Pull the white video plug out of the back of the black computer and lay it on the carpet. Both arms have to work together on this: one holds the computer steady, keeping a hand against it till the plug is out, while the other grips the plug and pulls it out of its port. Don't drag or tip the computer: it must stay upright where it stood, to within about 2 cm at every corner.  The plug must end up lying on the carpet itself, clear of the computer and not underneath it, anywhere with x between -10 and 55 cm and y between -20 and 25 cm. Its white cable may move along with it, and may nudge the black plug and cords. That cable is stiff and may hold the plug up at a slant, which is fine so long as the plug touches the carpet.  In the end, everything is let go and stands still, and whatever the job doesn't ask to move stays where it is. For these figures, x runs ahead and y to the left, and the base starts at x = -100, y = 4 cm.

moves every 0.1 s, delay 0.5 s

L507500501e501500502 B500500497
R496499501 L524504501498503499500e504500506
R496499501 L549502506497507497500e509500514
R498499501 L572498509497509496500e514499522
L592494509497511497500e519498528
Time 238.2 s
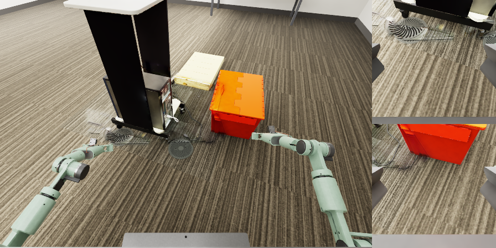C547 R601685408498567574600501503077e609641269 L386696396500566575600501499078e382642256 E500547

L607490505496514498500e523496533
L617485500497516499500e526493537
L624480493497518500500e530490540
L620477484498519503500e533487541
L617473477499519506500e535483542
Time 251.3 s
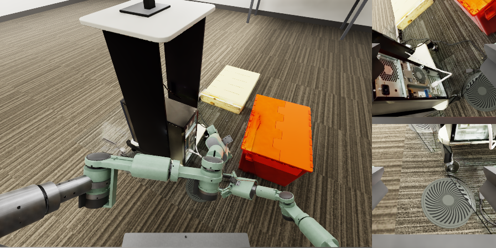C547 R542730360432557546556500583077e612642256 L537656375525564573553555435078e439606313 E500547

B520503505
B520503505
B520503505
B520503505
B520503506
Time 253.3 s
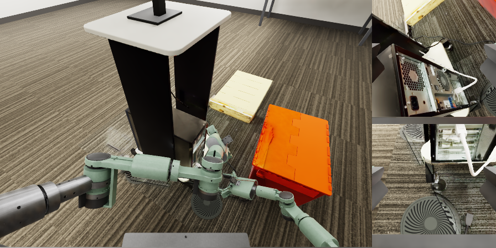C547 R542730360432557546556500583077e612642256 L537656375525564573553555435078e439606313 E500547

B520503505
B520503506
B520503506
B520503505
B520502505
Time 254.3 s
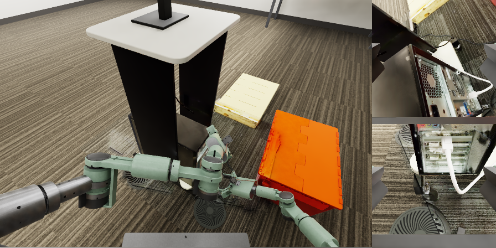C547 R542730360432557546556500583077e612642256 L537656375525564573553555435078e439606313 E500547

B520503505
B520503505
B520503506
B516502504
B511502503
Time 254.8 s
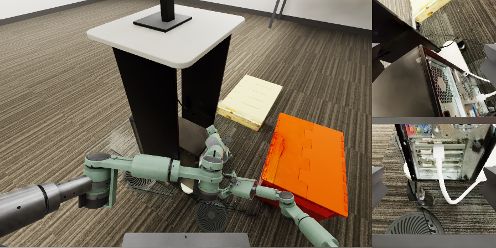C547 R542730360432557546556500583077e612642256 L537656375525564573553555435078e439606313 E500547

B506501502
hold
hold
hold
hold
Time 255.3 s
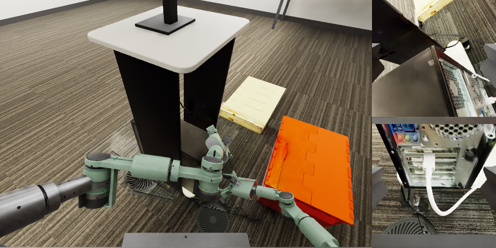C547 R542730360432557546556500583077e612642255 L537656375525564573553555435078e439606312 E500547

R496505502499500499476 L499505502501500500487
R492509503498500497476 L499509504501500500487
R494506502499500498482 L499506503500500500490
R494506502499500498500 L499507503e497491510
R492508503497500497505 L499510504e497490512
R490509504497500496500 L498509506
R491509504498500496500 L499509504
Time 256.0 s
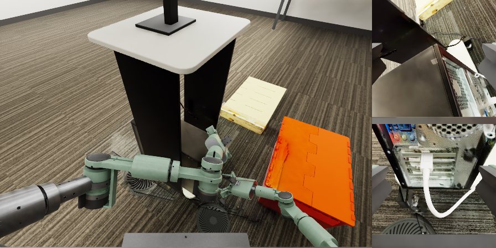C547 R541731361432558546556500583062e611642257 L536657376524564573553555435070e439606313 E500547

R491509503498500496500 L498509504
R491508504498500496500 L498509504e496495507
R492508504498500497500 L497509504e497493508
R493507503499500497500 L498507504
R494505503499500498500 L499506503
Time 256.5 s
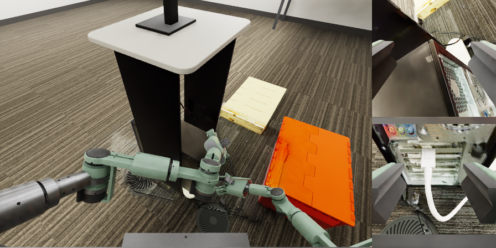C547 R537736362436563543556501583051e608642261 L536662377524564573552555435062e438604315 E500547

R494504503 L498506503
R494504504 L497505503e495495507
R494504503 L497504503e496494508
R495503503 L497503503
R496503503 L497503502
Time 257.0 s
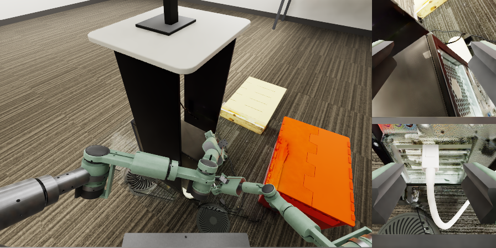C547 R533740363440569541557500582051e605642265 L535666379524564573552555435062e437603316 E500547

R496503503 L497503502
R496502503 L498503502
R496502502 L499503502e498494506
R497502502 L499503502e498493507
R498502502 L499501502
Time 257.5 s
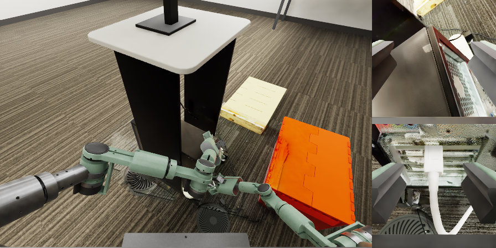C547 R531743364440569540556500583051e602642268 L533669381524564573553555435062e437601318 E500547

R497501502 L498501501
R497502502 L497502502
R497502502 L498502502
R496502503 L498502501e497495506
R496502503 L498502501e497494507
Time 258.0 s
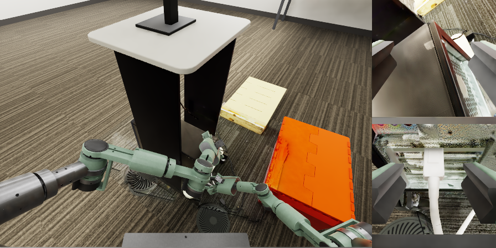C547 R529744366440569540556500583051e599641271 L532671382524564573552555435062e436600319 E500547

R497502502 L498502502
R497502502 L498502502
R498501501
hold
hold
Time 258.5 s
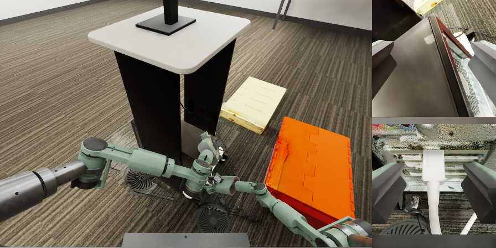C547 R527746367440569540556500583051e597641273 L531672382524564573553555435062e435600320 E500547

hold
R500501501500500500495 L500501500500501499495
R501502501500500500495 L501503499500501499495
R500501500500500500495 L501503499500500500495
R500500500500500500492 L500501500500500500492
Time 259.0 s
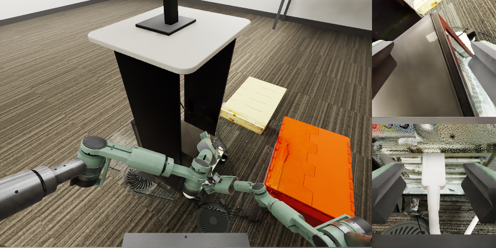C547 R526746367440569540556500583051e596640274 L530672383524564573553555435062e435599321 E500547

R500500500500500500492 L500500500500500500492
R500501500500500500492 L500500500500500500492
R500501500500500500492 L500500500500500500492
R500500500500500500492 L500500500500500500492
R500500500500500500492 L500500500500500500492
R500500500500500500492 L500500500500500500492
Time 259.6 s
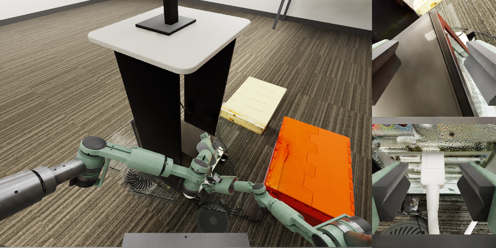C547 R527747367440569540556500583041e596640275 L530673383525564573553555435053e434599321 E500547

R500500500500500500495 L500500500500500500492
R500500500500500500492 L500500500500500500492
R500500500500500500492 L500500500500500500492
R500500500500500500495 L500500500500500500495
R501500499500500500481 L500500500500500500495
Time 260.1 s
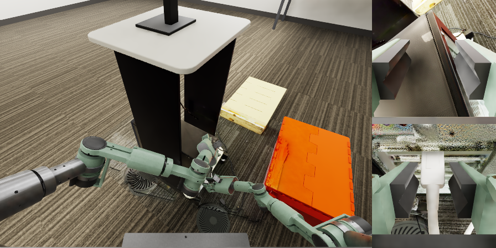C547 R527747367440569540556500583026e596640275 L531673383525564573552554434039e434599320 E500547

R502500499500500500481 L500500500500500500506
R503499499500500500482
R504500497
R504501496
R503500496
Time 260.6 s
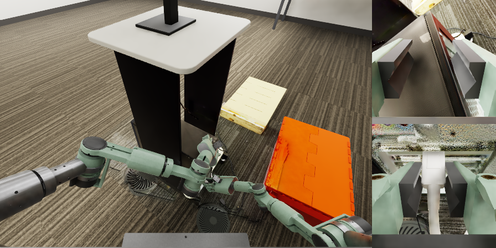C547 R527747367440569540556500583019e596640275 L531673382525564573552554434035e435599320 E500547

R503500496
R503500496
R503500496
R504500496
R504500496
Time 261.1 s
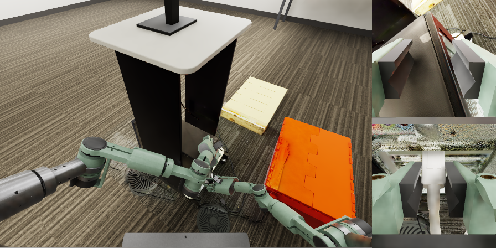C547 R527747367441569541557500582019e596641273 L532673382526564572552554434035e435599320 E500547

R503500496
R503500497
R502500498
hold
hold
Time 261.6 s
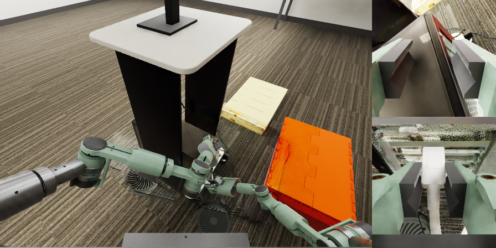C547 R529747365440569541557501582019e598641271 L532673381526564572552554434034e435599320 E500547

hold
R513515489497499496490e505500499
R548548464491499488490e515501497
R590578437485500479490e527501493
R617585420483500474490e533500491
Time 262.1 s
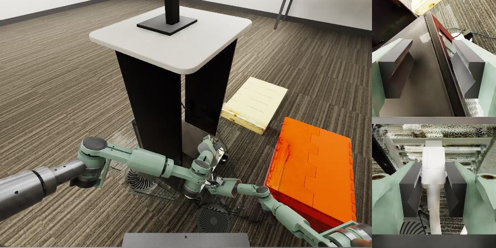C547 R530747364440569541557501582019e599641270 L532673381526564572552554434034e435599320 E500547

R613566426486499476490e529499492
R580539449490500484490e519499495
R533514479496500494490e508499498
R506502498
hold
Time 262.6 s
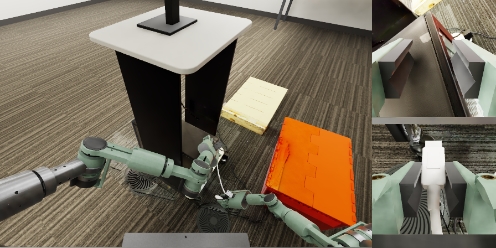C547 R555769345456586528557502582019e606642269 L532673381526564572552554434034e435599320 E500547

hold
hold
R499505500 L502497497500500500540
R499510500 L503493494500500500540
R498512502 L504491492500501500534
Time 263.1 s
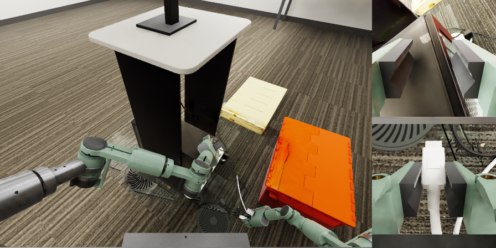C547 R585784328475595517557500582019e614641267 L532673382526564572552554434034e435599320 E500547

R498513502 L505491491500501500515
R498513502 L505491491
R499507501 L502495495
R499509501 L503495494e503497507
R500513500 L504492492e504497509
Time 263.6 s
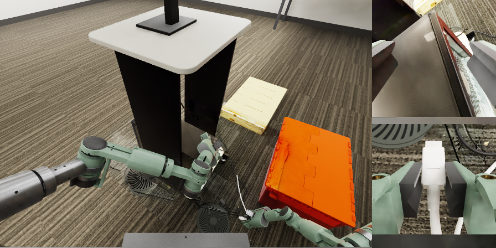C547 R585787327475595517556500583019e611641271 L531672381525564573552555435066e435599321 E500547

R500515500 L505492493
R500510500 L503496494
R500509500 L503496495
R499509501 L504494494
R499510500 L504495494
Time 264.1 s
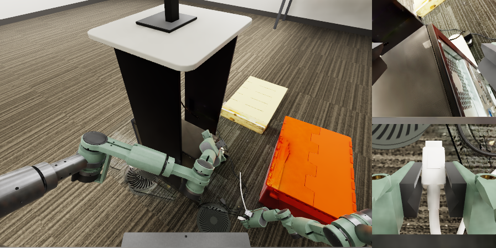C547 R584789328474595517557500582019e605639279 L533664377525563573552555434075e436595322 E500547

R500510500 L503495494
R500508500 L502497495e504495505
R500507500 L503497495e504493505
R499507500e502508496 L503495496
R500507500e503510493 L502496496
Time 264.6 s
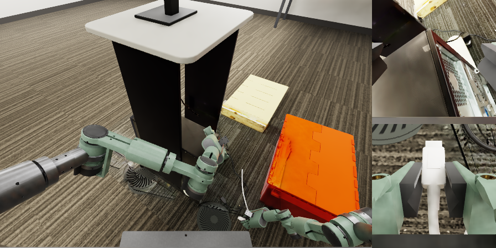C547 R584790328474595517557500582019e605639280 L534656375525563573552555435075e437591325 E500547

R500506501 L502498496
R500505500 L502498497
R500505500 L502498497
R499505501e503507496 L502497497e503494504
R500505500e504508493 L503498496e504493504
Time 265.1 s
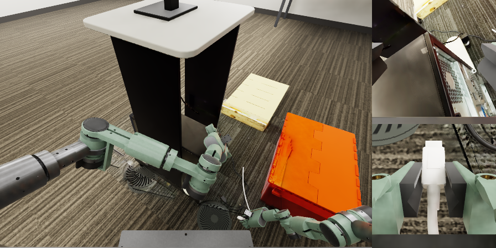C547 R584790328474595518557500582019e604639281 L535650372525563573552555435075e439587326 E500547

R501505499 L502497497
R499504501e500502504 L502498497
R499505500 L502498497
R500504501 L502498497
R500505500 L502498497
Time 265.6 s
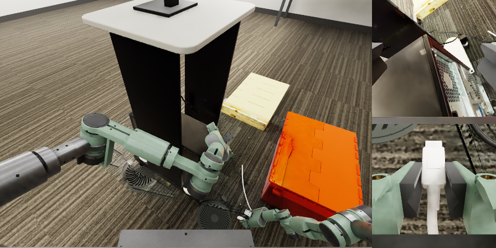C547 R584790328474595517557500582019e603639281 L536646371525563573552555435075e440584327 E500547

R500505500 L502498496e503494503
R500504500 L502498497e503492503
R500502500 L502498499
hold
hold
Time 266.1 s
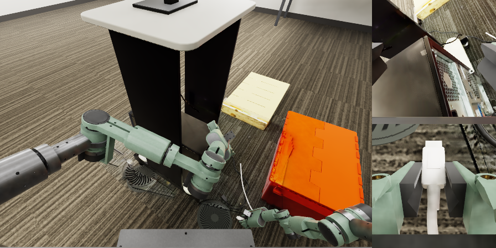C547 R582790328474595517557501582019e603638282 L536643370525563573553555435075e441581328 E500547

hold
hold
hold
R500501500500500500535
R501501500500500500535
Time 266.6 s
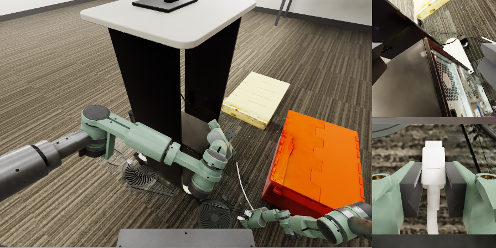C547 R584790328474595518557500582019e602638283 L537641369525563573552555435075e442578329 E500547

R500501500500500500531
R500501500500500500512
hold
hold
hold
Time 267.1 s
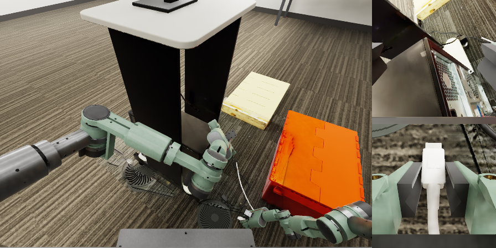C547 R584790328474595518557500582031e602638283 L537641369525563573552555435075e442578329 E500547

R500496500
R501495499
R503491498e534514451
R504488497e543518441
R503484491500496499500e538511449 L499503500
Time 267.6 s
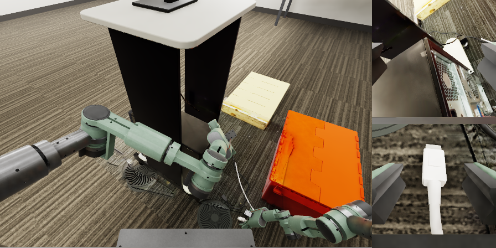C547 R584790328475595518557500582052e602638283 L537641369525563573552555435075e442578329 E500547

R508485488500496498500e528504465
R507488494
R505488495
R505487496
R504493496
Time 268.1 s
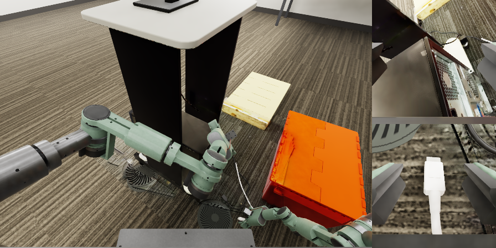C547 R583786328473595518559501581052e610641272 L537641369525563573552555435075e442578329 E500547

R503493497
R503489497
R504488497
R504488496
R504488496
